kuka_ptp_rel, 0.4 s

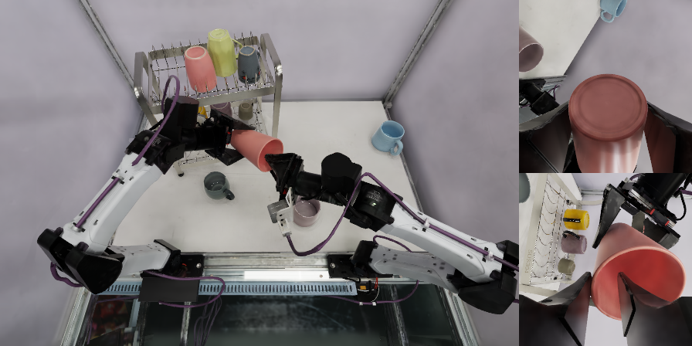R joints 57 55 52 -11 -11 -88, 196 -11 331, 37 90 -21, 14 17 97, 29. L joints -28 73 76 -39 25 -94, 272 49 329, 47 -71 -53, 56 -22 80, 68. Camera -125 2 848, 50 2 -87, 0 -100 -2

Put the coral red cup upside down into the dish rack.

R: PTP_REL {A1 0.18, A2 -1.54, A3 -0.16, A4 -1.34, A5 0.14, A6 0.06}
R: GRIP(30.4)
L: PTP_REL {A1 0.06, A2 -0.07, A3 -0.16, A4 0.07, A5 0.18, A6 0.14}
L: GRIP(27.4)
